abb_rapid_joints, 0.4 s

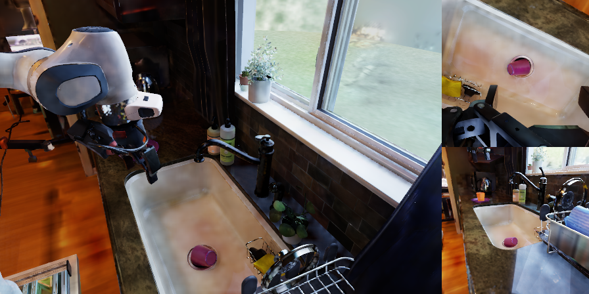R joints 14 -41 8 -149 4 114 -8, 337 136 293, 10 1 -100, -42 90 -4, 89. Camera 286 -447 726, 35 77 -54, 91 -41 0
MoveAbsJ [13.9,-41.5,7.7,-148.9,3.8,114.3,-7.6], vmax, fine, tool0;
g_MoveTo 89.0;

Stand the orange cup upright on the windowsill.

MoveAbsJ [19.3,-38.1,10.0,-148.6,8.1,120.8,-9.7], vmax, fine, tool0;
